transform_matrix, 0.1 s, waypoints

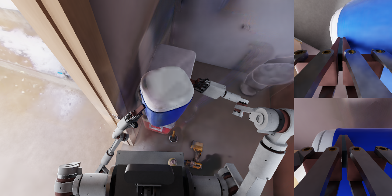R 484 -183 1063, 28 94 18, -6 21 -98, 0. L 329 38 1060, 23 -55 80, 43 -68 -59, 0. Camera 41 -2 1716, 46 3 -89, 2 -100 -2
right matrix: 0.959 -0.061 0.278 0.484 -0.260 0.206 0.943 -0.183 -0.115 -0.977 0.181 1.063; gripper: 0.000
left matrix: -0.876 0.427 0.226 0.329 -0.476 -0.683 -0.554 0.038 -0.082 -0.593 0.801 1.060; gripper: 0.000

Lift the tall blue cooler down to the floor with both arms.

right matrix: 0.960 -0.100 0.263 0.460 -0.238 0.211 0.948 -0.172 -0.150 -0.972 0.179 1.063
left matrix: -0.895 0.398 0.202 0.319 -0.439 -0.703 -0.560 0.051 -0.081 -0.590 0.804 1.055
